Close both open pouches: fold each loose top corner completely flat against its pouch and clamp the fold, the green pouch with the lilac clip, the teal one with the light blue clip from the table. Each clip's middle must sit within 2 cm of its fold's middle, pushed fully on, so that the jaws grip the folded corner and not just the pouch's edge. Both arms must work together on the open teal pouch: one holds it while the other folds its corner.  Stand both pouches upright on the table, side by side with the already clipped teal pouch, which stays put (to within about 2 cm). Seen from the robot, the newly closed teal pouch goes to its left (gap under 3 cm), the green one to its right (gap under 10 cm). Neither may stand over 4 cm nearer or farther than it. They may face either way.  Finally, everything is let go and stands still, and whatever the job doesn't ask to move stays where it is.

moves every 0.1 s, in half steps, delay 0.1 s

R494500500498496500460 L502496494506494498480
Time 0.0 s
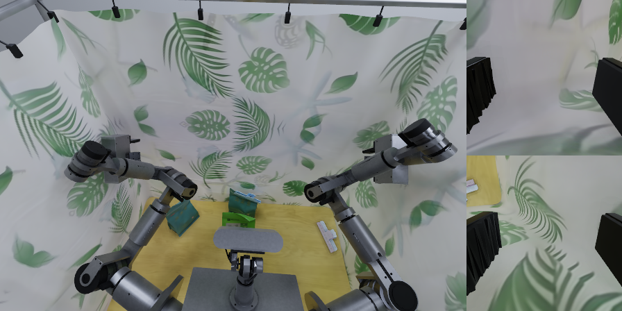C550 R618658370505583555507445583072e579653345 L408658386505563578497578437072e445660357

R486498503496490500460 L501492486510488495480
R476496504494482500471 L504486476519476492494
R468496504490474503482e470470474 L507478465529464490500e558522466
R452498506486468507494e463462467 L513474455535458487500e567538461
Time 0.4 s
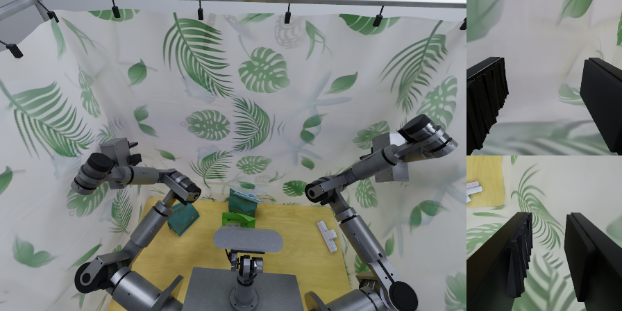C550 R614657371499586551497449586021e578650343 L408655382493551586513586450053e450664354

R436498505487462511500 L516472449539452485500
R424500502485460517500 L514470447541450487500
R416504500486462521500 L514472447541450487500e506574500
R403510495486464531500e469470462 L514472447539450487500e481564515
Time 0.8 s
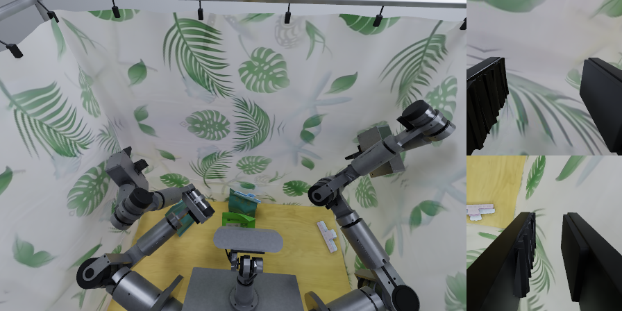C550 R599658372475590537477458588020e573644337 L412648370464525590537592489053e459676349

R393514492483466537500e469470460 L510468445539448489500
R385516487483466545500 L512470445541448487500
R385518485484470549500 L512472445541448485500e462512527
R386526485480476554500 L512478445543456487500e458496529
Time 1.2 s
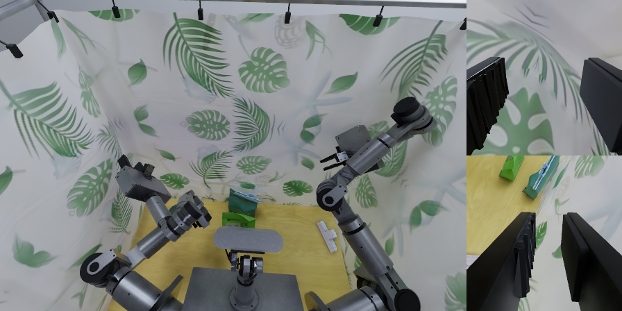C550 R574662370440579515469460586020e567640331 L414642359433506574544584533053e456687351

R392532482478480554500e476498480 L510480447545462491500
R406534483476488554500e481498483 L516492451550478494500
R415536484474492556500 L520500452556490500500
R429542489474500552500 L523510454561502505500
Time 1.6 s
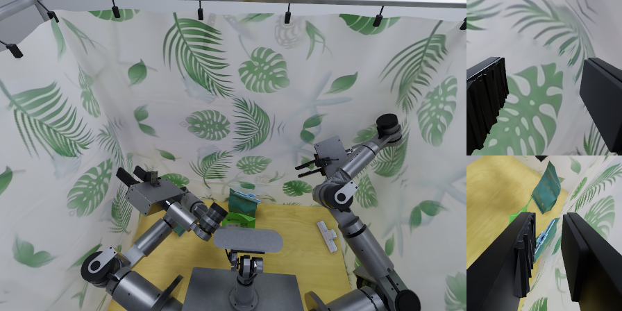C550 R553669366413549496475463589020e563641329 L418640347420485558540560570053e450690355

R439546493473506546500 L525518456565512509500
R450548498475512536500e490508499 L525522458565514511500
R458548503474518530500e492500495 L525522458565512511500
R466544503477524516500 L527520456565514511500
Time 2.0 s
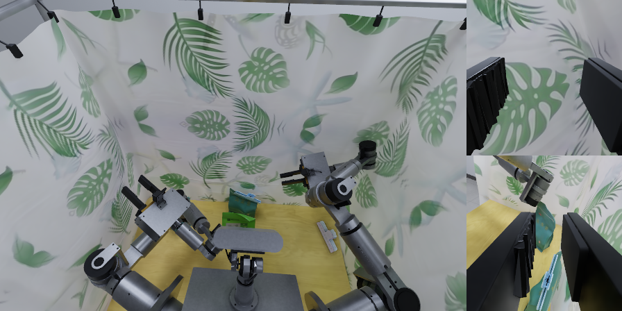C550 R542679366402521498493476597020e559645328 L423644338427452550545521587053e443697357

R476544504480528502500 L525520456563514511500
R482542499485528487500 L525520456565512513500e447514520
R490540499486530475500e461468437 L523520456565512511500e447504520
R494534498487532463500e455456409 L525522454565512511500
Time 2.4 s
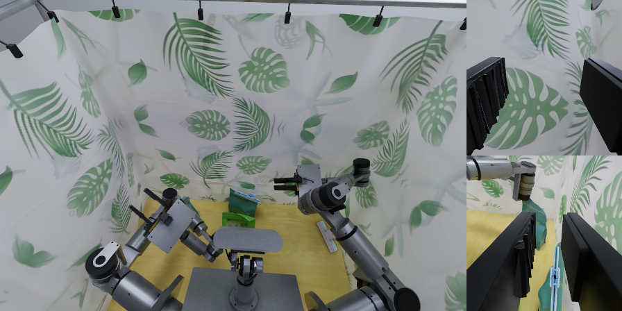C550 R539690368407531518515489598020e553645323 L428646331434433536552494585053e435699361

R500500500500500500500 L500500500500500500500
R500500500500500500500 L500500500500500500500
R507512508493514488500 L506514475540514499500
L503504492512500503500
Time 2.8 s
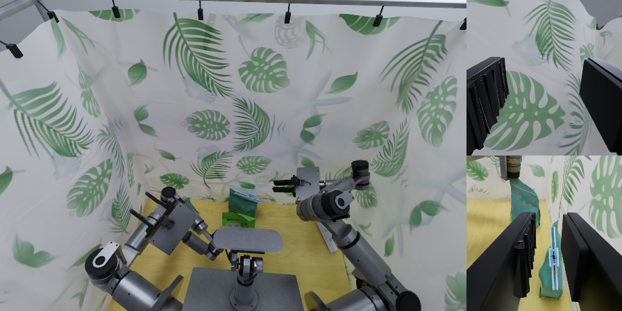C550 R539691367411539522520490598020e551641317 L429649326437425521557474578052e433698362

hold
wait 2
Le508470503
Le518442503
Le522434500
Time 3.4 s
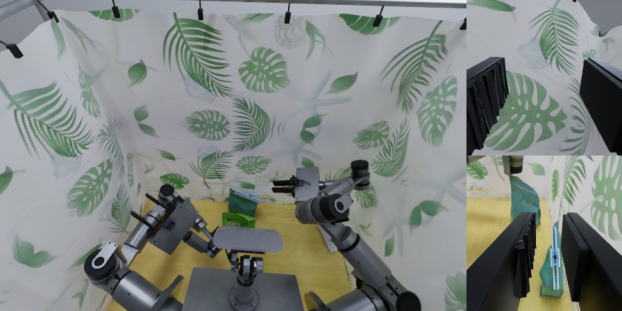C550 R539691367411539522520490597020e550640315 L429648326437425521556475579052e433694362

Le516454499
hold
hold
hold
